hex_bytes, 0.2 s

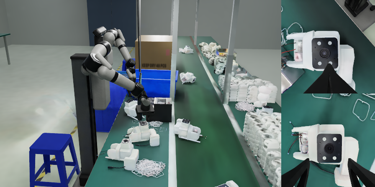R 20 722 1516, -8 95 31, 98 1 22, 58. L -80 719 1925, -13 93 -34, -67 17 72, 0. Camera 870, 0 34 94, 100 0 0

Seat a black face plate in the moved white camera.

8008008008008008005917DC81282D800800800FFF
